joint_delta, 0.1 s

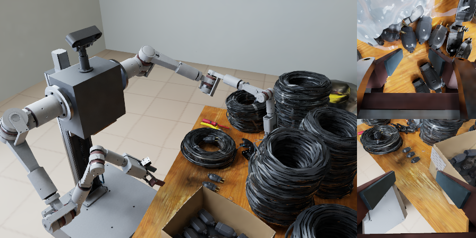R joints 138 -85 -98 -105 51 113 -20, 529 -85 234, 33 62 -71, 88 -47 0, 77. L joints -146 -55 139 -57 -56 78 0, 776 577 74, 22 -4 -97, -19 -98 -1, 55. Torso joints 515. Base. Camera 1115 -760 1133, -48 67 -56, 81 59 0

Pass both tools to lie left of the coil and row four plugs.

R500500500500500500500501 L504502496537489466532501 B500500500
